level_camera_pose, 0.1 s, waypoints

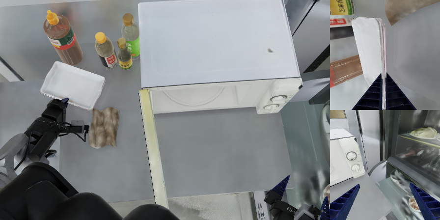R 371 881 79, 52 24 82, 85 -4 -52, 103. L -347 1097 405, 23 58 78, -20 81 -54, 8. Camera 1124, 0 95 32, 100 0 0
R593720270552524582585496448103 L413774351523558578480581446008

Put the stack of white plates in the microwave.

L413769351523558578480581445000
